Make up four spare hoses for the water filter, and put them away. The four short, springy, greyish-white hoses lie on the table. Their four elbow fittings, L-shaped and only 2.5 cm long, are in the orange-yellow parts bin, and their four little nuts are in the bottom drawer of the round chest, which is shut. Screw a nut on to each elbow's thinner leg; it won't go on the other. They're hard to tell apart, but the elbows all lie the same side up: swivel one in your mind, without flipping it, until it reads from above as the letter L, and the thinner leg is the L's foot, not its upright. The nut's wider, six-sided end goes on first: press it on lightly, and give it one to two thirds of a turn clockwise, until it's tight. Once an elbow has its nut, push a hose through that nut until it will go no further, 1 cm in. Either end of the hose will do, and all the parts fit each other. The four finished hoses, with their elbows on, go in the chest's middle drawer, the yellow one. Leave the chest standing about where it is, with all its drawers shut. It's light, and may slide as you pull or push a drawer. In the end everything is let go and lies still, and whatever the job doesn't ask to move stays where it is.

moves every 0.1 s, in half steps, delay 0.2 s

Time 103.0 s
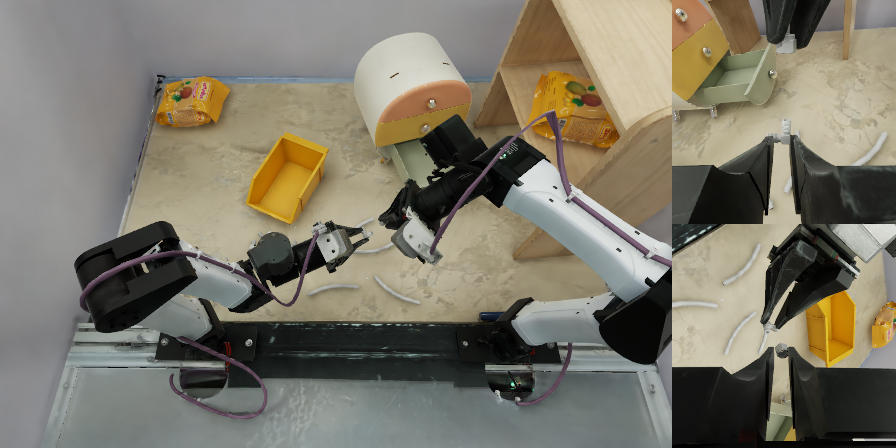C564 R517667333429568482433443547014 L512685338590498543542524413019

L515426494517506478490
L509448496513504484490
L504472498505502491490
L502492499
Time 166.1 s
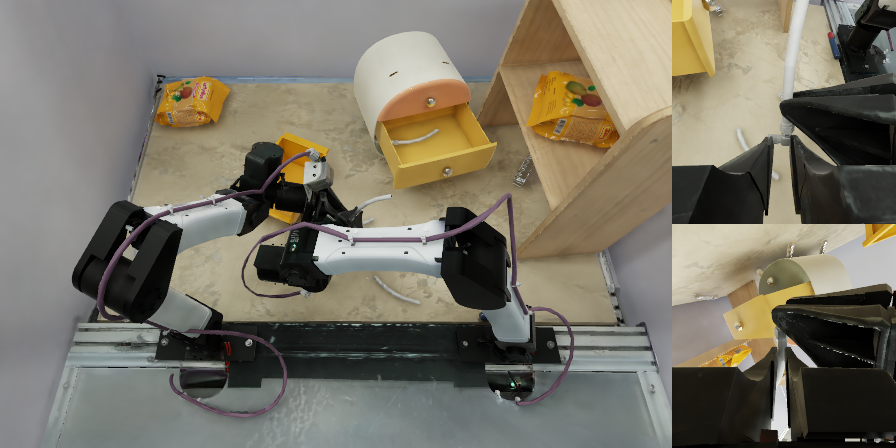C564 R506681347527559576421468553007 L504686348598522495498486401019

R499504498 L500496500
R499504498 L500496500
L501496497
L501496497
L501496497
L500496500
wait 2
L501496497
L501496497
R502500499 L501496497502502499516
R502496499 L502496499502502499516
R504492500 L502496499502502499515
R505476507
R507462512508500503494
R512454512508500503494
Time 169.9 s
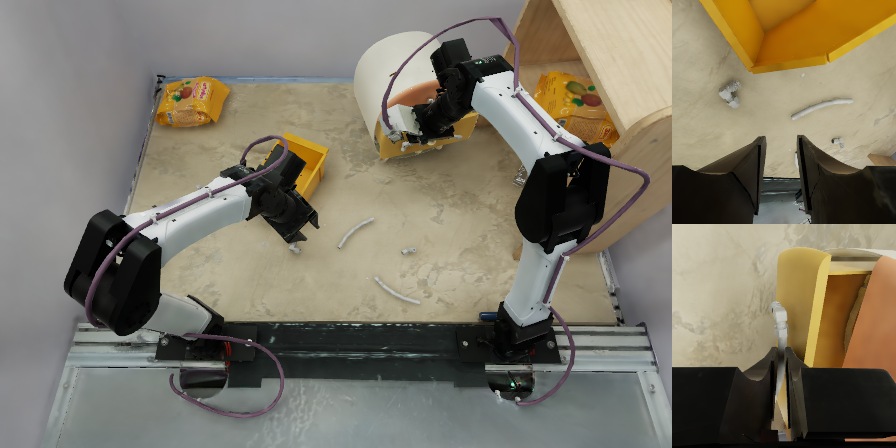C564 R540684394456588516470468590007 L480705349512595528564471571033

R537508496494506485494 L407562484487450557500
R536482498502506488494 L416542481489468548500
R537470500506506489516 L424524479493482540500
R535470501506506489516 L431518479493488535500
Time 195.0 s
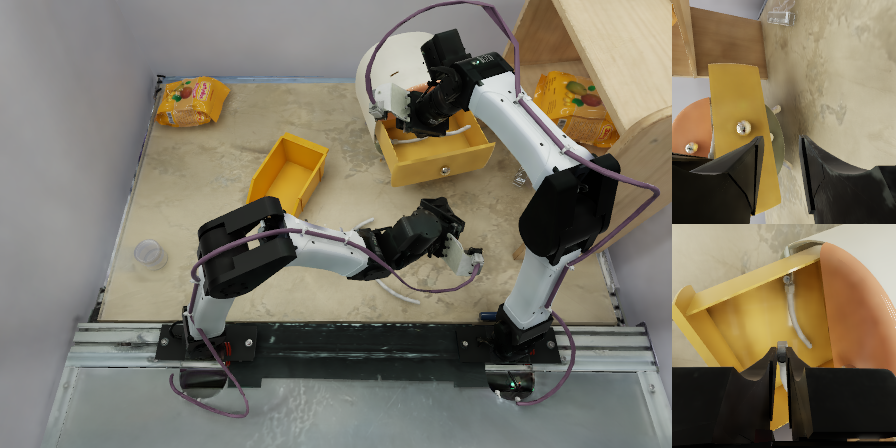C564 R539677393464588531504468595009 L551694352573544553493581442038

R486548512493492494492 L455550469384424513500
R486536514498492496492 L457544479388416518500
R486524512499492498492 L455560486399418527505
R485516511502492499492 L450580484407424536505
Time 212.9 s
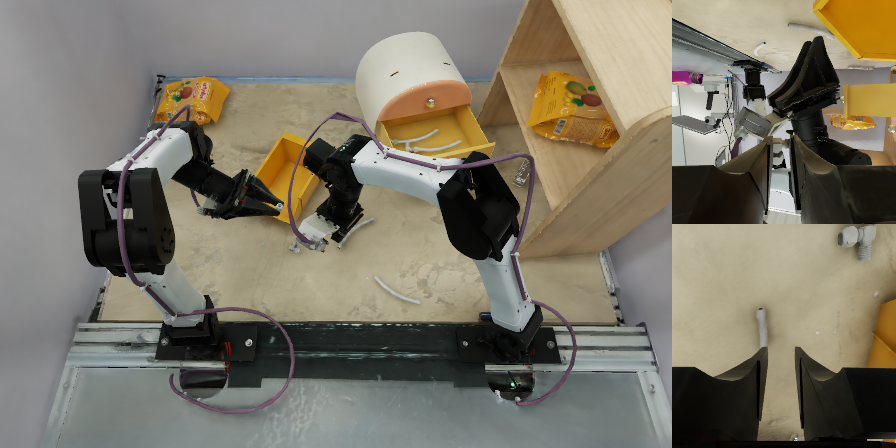C564 R498714352478594476417495556026 L467683349575564483522500597019

R505502491
R502502495
hold
hold
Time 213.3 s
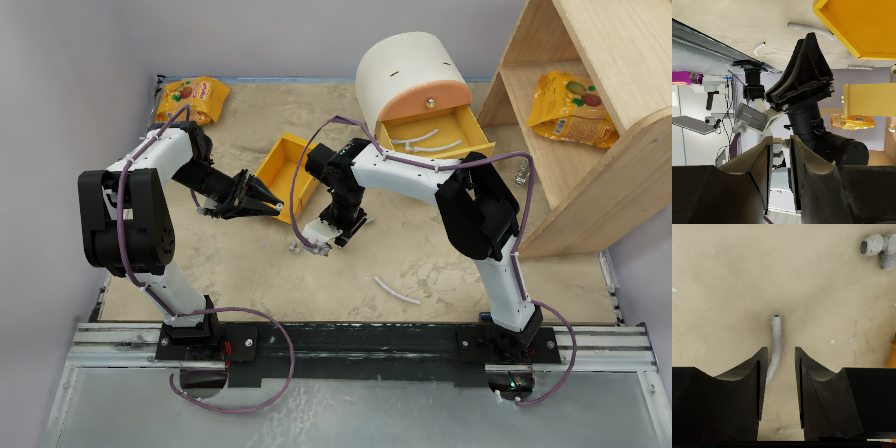C564 R500715350480594472416499555027 L467683349575564483522500597019

hold
R500498504
R500498504
R499498503
R499498503
R499498503
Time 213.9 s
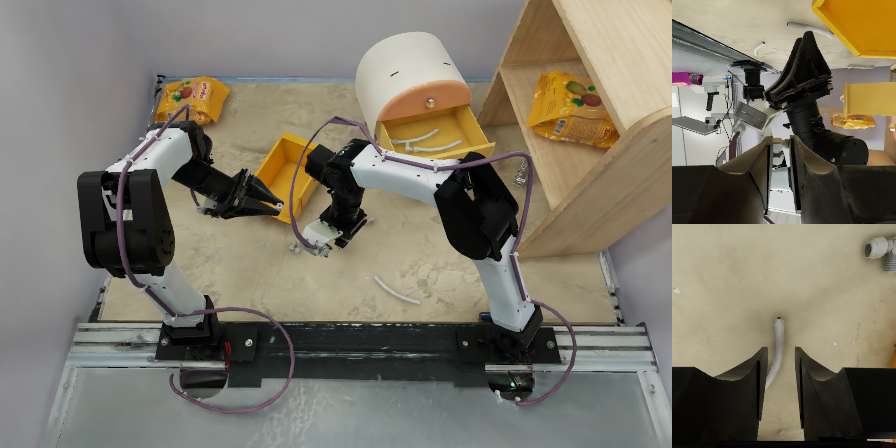C564 R500715349481594472416499555027 L467683350575564483522499597019

R499498503
R499506498498498501500
R500516496496496500500
R500524494493496499500
R500530494492498497500
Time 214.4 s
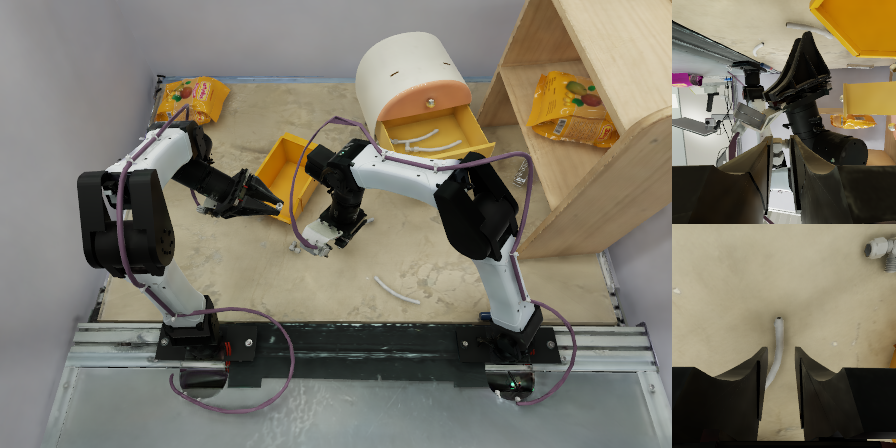C564 R500715349481594472416499554027 L467683350575564484522499597019

R500524496
R497514499
R496508502
R496510502
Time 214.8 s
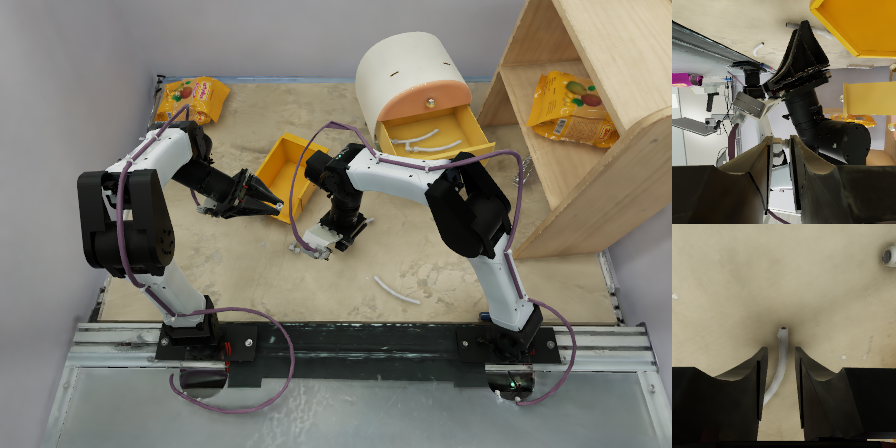C564 R500719348483593469416503553027 L467683350575564484522499597019

R496510502
R496510502
R496510502
R496510502
R496510502
R496508502
R496508502
R497508499
R499508498
R499508498
R499508498
R499508498
R499508498
R502508499499500498474
R502508499499500498474
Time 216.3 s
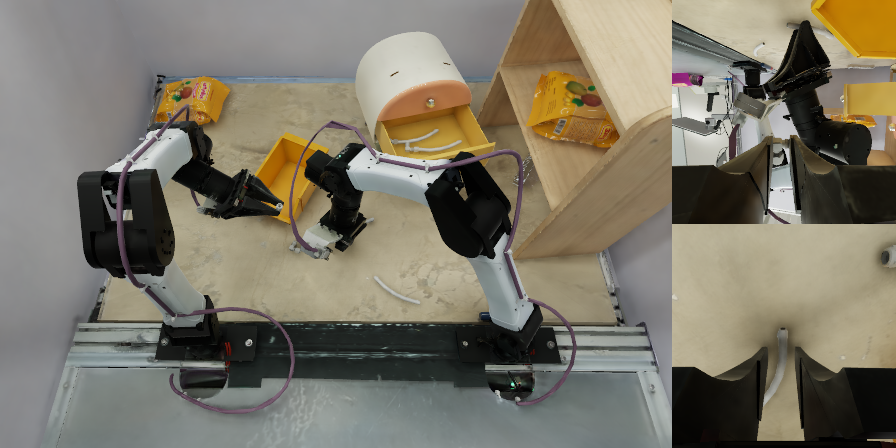C564 R500719348483593468416503553027 L467683350575564484522499597019

R506508498498500496484
R512508493497500493494
R512508493497500493494
R512508493497500493494
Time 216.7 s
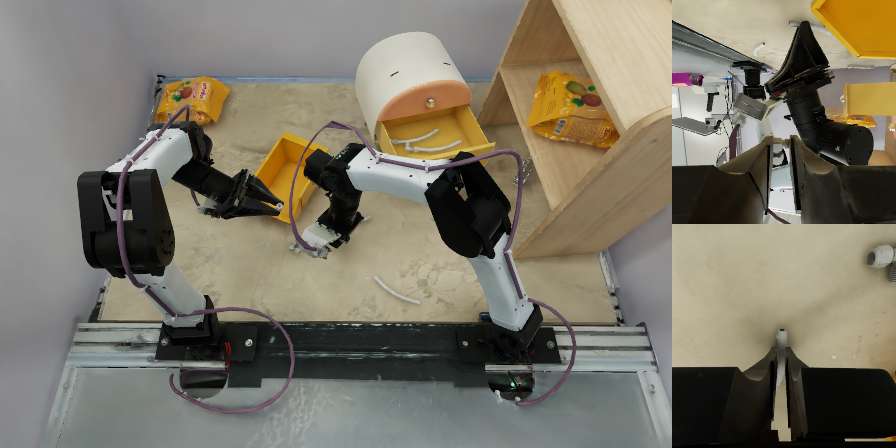C564 R498719349480593470415499553007 L467683350575564484522499597019

R513486495498500496494
R513464495502500499494
R515436494511500495494
R517408493521500493494
R524378495538502478494
R530350499553502467494
R537316506578506453494 L526494500496500502490
R547294515596508445494 L551490498493502503490
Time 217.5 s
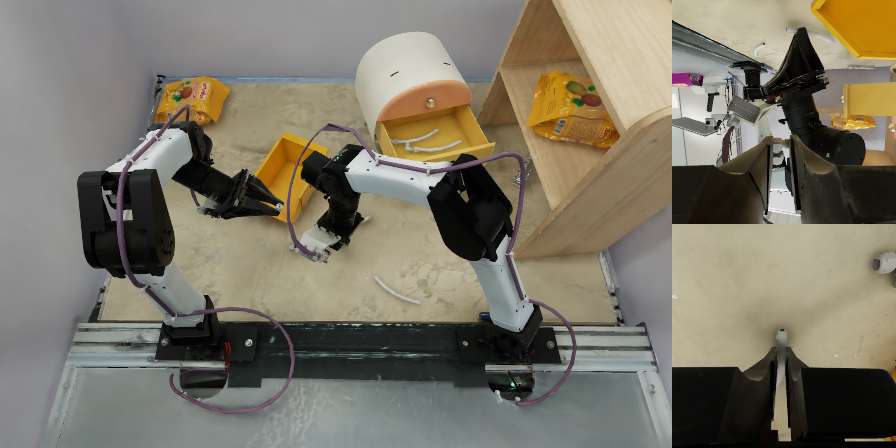C564 R499714347488596476413502550007 L467683349575564483522499597019

R565280521613512445494 L596480497486502508490
R577270524624514449494 L631470498482502509490
R587266531634512462494 L649460505480498510490
R583256539639508475494 L655452518482494509490
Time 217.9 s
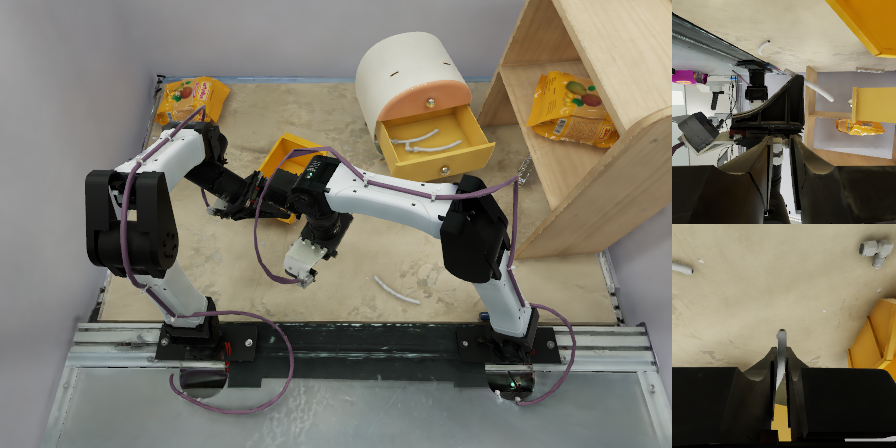C564 R499695344513598516412504547007 L478683346572565475528506596019

R572274539630504490494 L634454525483490507490
R564298534618502497494 L612466525483488507490
R541360531592502503494 L573482524484486504490
R519408525572500507494 L543490519488488503490
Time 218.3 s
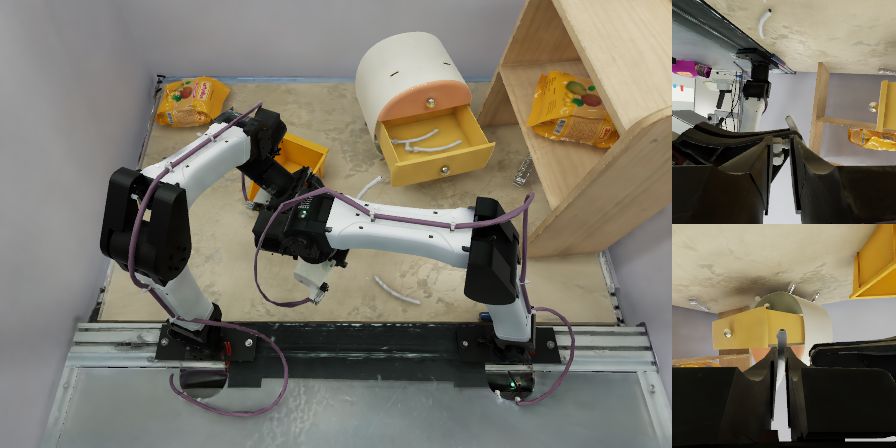C564 R505676345523579557410494544007 L496678345568567469531512594019

R505424522553500513494 L526492515494492500490
R499426518542500517494 L521492513497496499490
R500424515535500518494 L520490511
R500424515533500517494 L520490511
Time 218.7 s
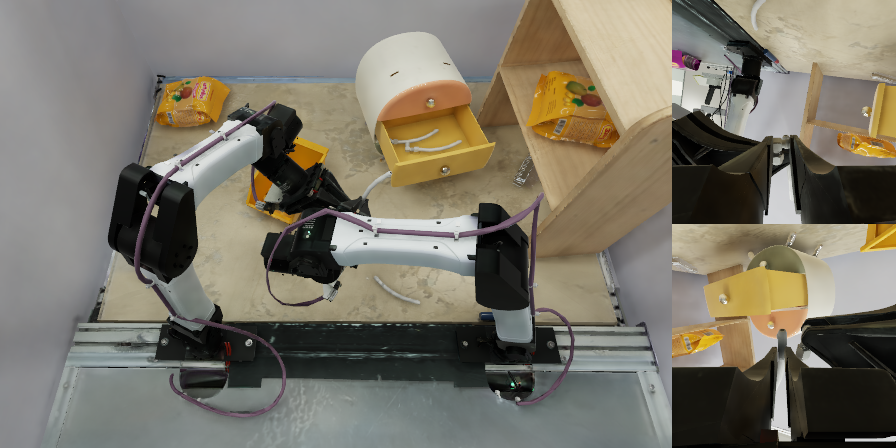C564 R509671347527563573410490542007 L501677346567567469526518595019

R499426513532498515494 L518492508
R499428513529498514494 L514494503
R499430513527496513494 L511494500
R498434512526496511494 L507496497
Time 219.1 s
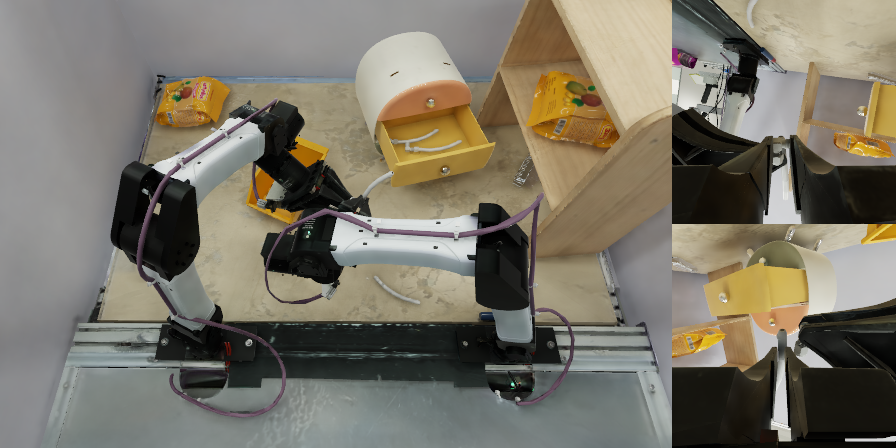C564 R509670347527561574411487543007 L502676348567567470524519595019

R496442512525496507494 L506500493
R496460512519498503494 L501502493
R494472511517498499494 L497506497
R494474511515498500494 L495508498
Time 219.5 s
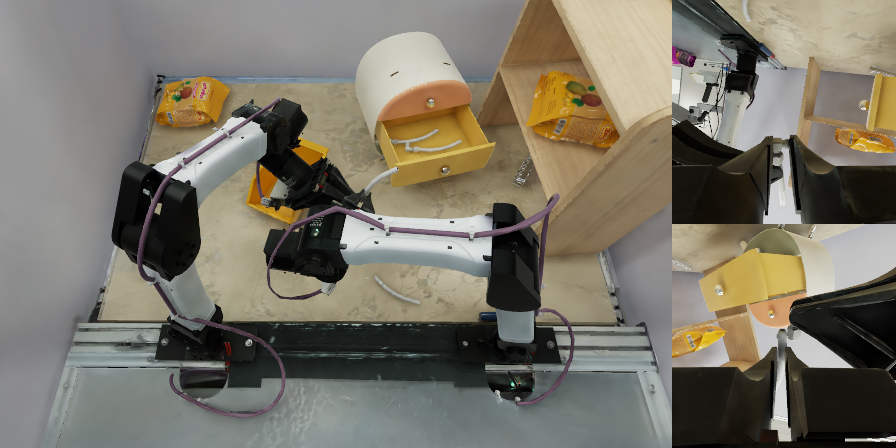C564 R510665347523559577411481541007 L504675348569566470526516595018

R493476509515498500494 L495508498
R493480509512498502494 L495508498
R492482508512498502494 L495508498
R492486508510498502494 L495508498
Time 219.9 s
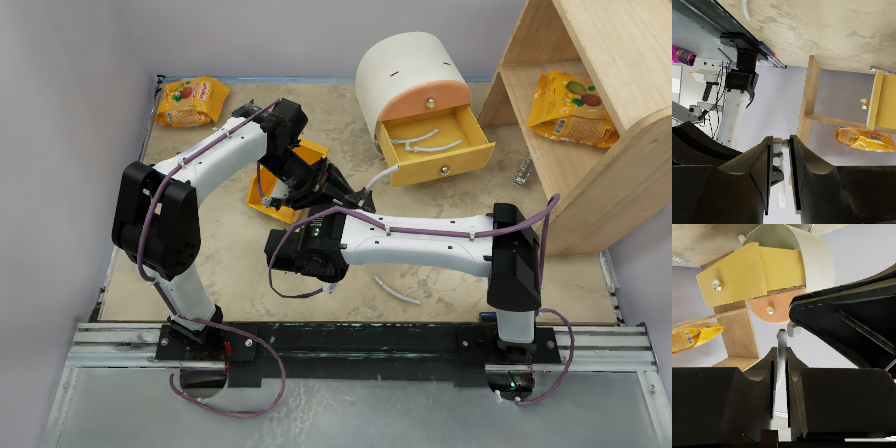C564 R510664348524557579410481540007 L504675348569566470526516595018

R501506497 L493504499
R513522495486502493494 L490502502
R517524493484502492494 L490500502
R517524493484502492494 L492500501
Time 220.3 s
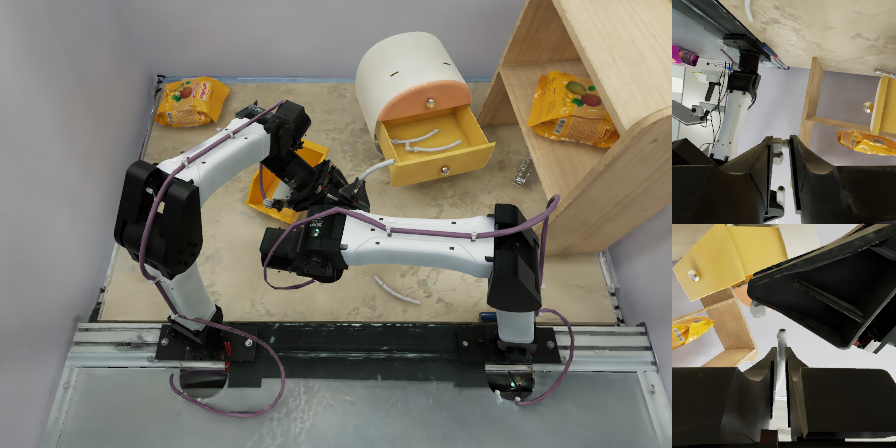C564 R506659349519548586411471536007 L505676347568566468527517595018

R517522489484502492494 L491502499
R519520483486502493494 L492500501
R515516485490502496494 L494500500
R512514488490502498494 L496498502
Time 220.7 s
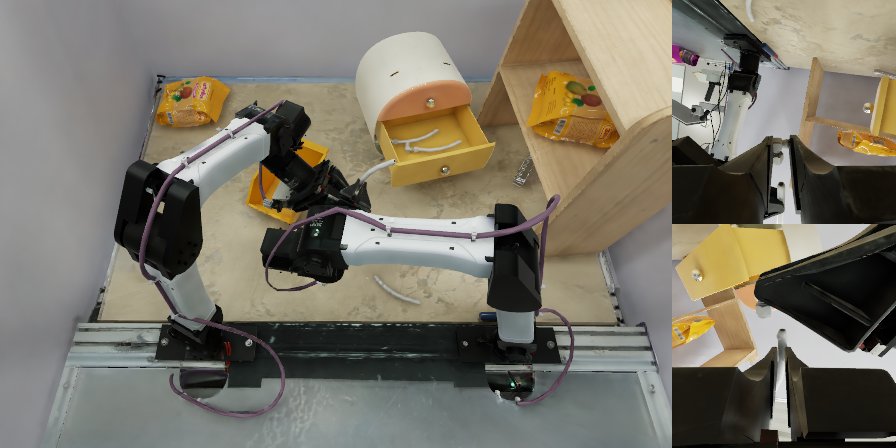C564 R508660349520550584410475537007 L505676347568566468527518595018

R509514490491502499494
R507514491494502500494
R507514491494502500494
R505514491494502502494
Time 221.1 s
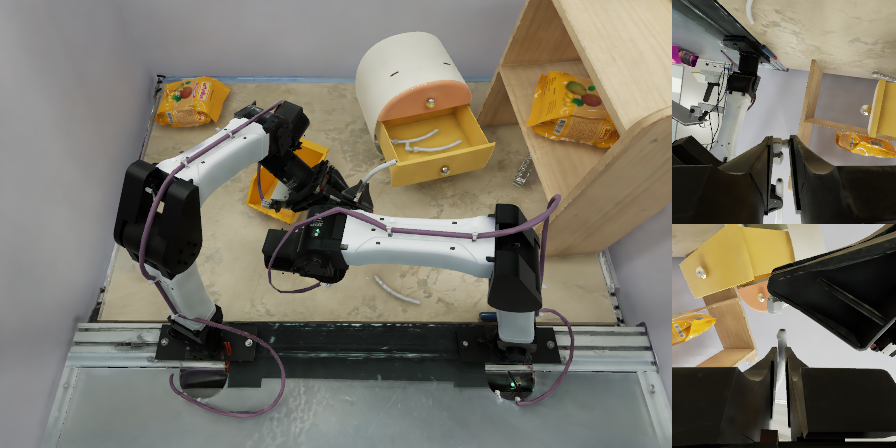C564 R508660348521551583410477537007 L504676348568566468526519595018

R506512493494502502494
R505510496
R504506498
R502504499
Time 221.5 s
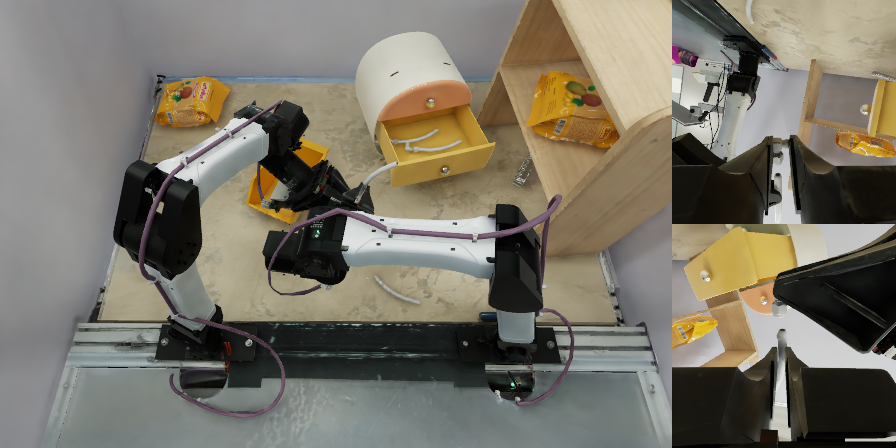C564 R509661348521553582410477538007 L504676347568566469526518595018

hold
hold
hold
hold
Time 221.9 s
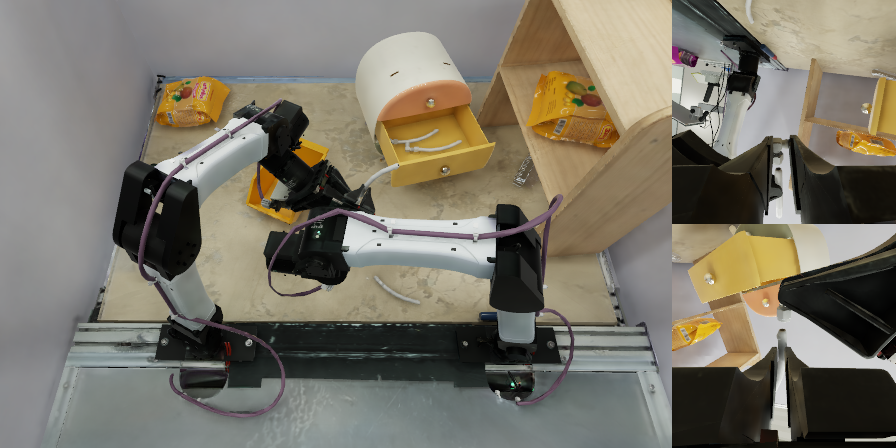C564 R509662347522554582411477539007 L504676347568566469526518595018

R497504499
R494508496
R494508496
R493508499
R494510500
R494510500
R494514500
R491516499
R491520499
R487522501
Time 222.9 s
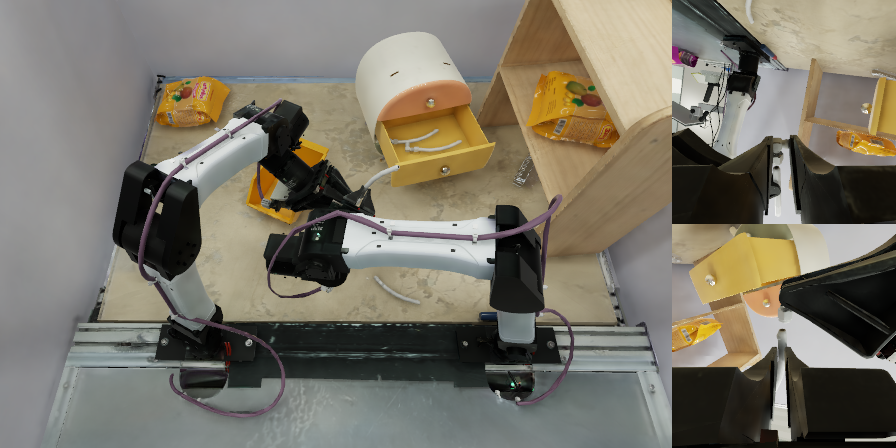C564 R509662347522554582411477539007 L504676347568566469526518595019

R487520501
R487518501
R487516501
R489516500
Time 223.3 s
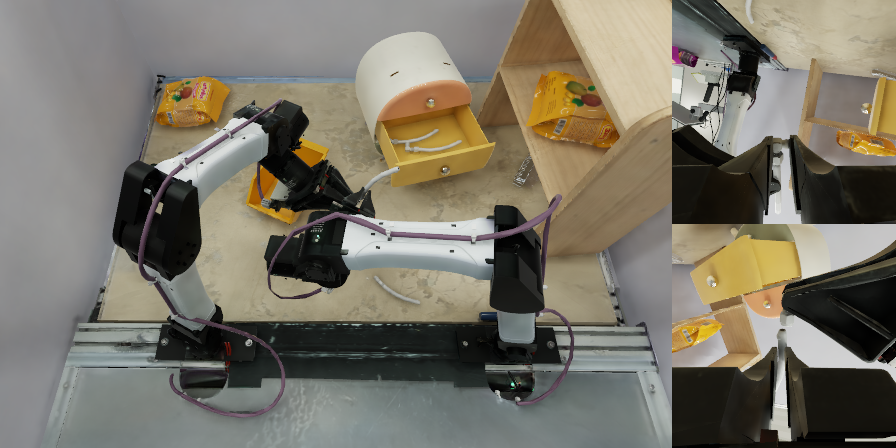C564 R509663347521554582411477539007 L504676347568566469526518595019

R489516500
R489516500
R490514502
R492514501
R494512500
R496506502
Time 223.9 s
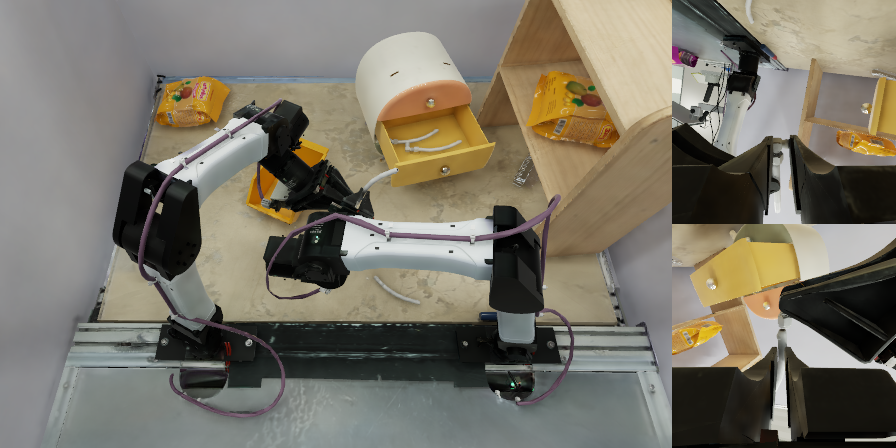C564 R508664347521554582411476539007 L504676347568566469526518595019

hold
hold
hold
R497510499
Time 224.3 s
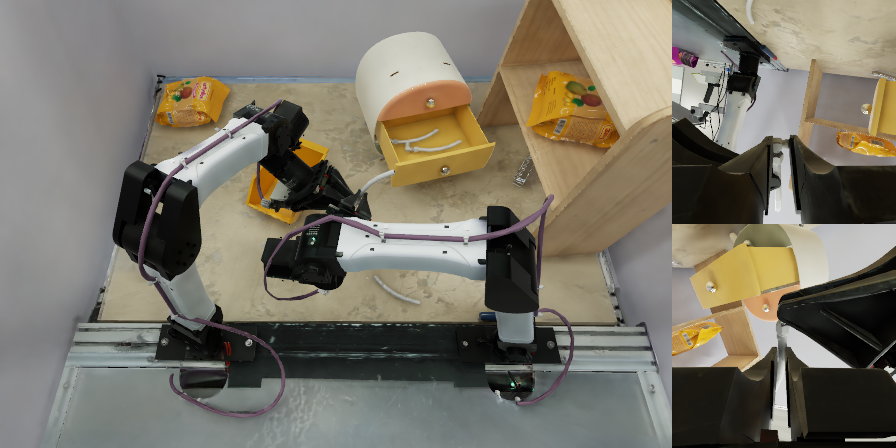C564 R508665347521553582411476539007 L504676347568567469526518595019

R493522499
R493522499
R495520498
R497516497 L502496499
R497514497 L504496498
R497514497 L504494498
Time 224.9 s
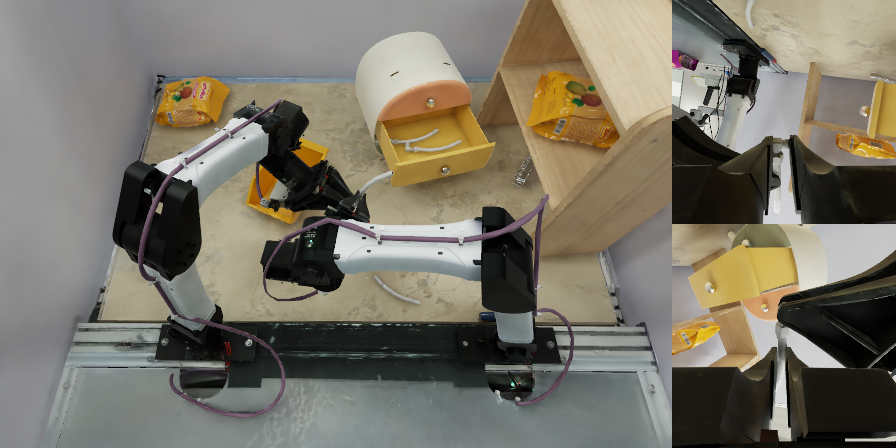C564 R507666347522552583410477538007 L504677348567568469526518595019

R497514497 L504494498
R497514497 L504494498
R497512499 L504494498
R499510498 L504494498
R501504497 L504494498
L504494498
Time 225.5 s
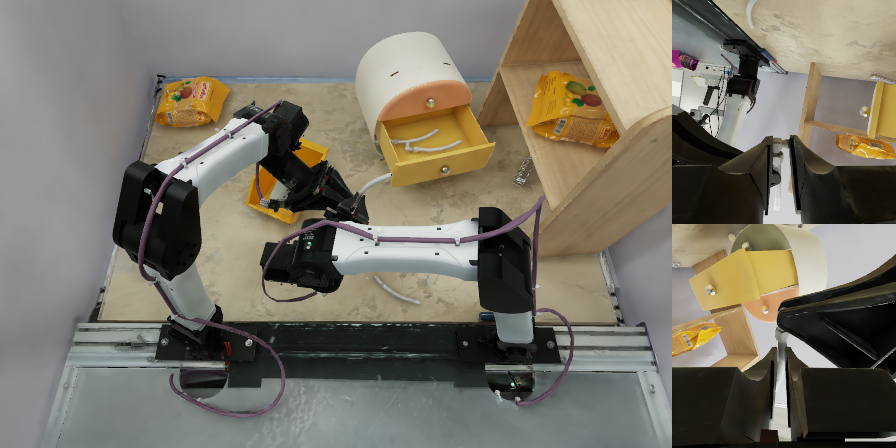C564 R507667347522552583411477538007 L503677347567568469526518595019

L504492500
L504492500
R502498499 L504492500498500496516
R504494498 L504494500498500496516
R504490500 L504494500498500496515
R506478504 L497504503
